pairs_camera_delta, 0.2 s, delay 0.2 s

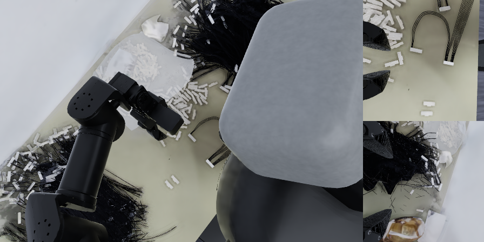R 256 -389 771, -54 -2 84, 29 -94 16, 92. L -37 26 907, 34 40 85, -60 79 -13, 36. Camera 937, 0 -17 -99

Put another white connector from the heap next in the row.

L: position x=+0 y=+7 z=+9 rotation rx=-0.4 ry=-2.1 rz=-9.6 grip=-14
